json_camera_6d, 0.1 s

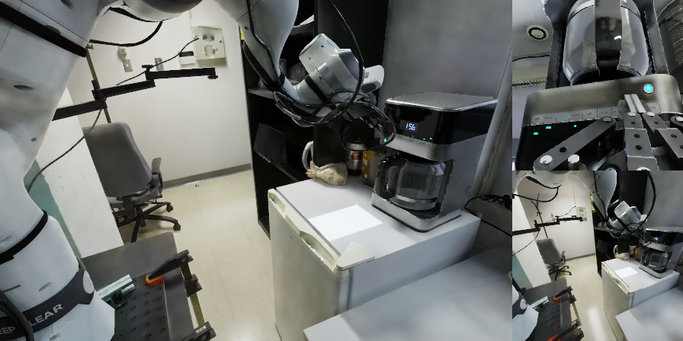R 376 -106 739, 72 56 40, -17 -41 90, 0. Camera 510, -8 -91 -41
{"arm": {"position": [0.376, -0.106, 0.739], "rotation": [-0.668, 0.716, 0.201, -0.170, -0.410, 0.896], "gripper": 0.000}}

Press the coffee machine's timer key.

{"arm": {"position": [0.389, -0.104, 0.747], "rotation": [-0.679, 0.709, 0.190, -0.165, -0.400, 0.901], "gripper": 0.000}}
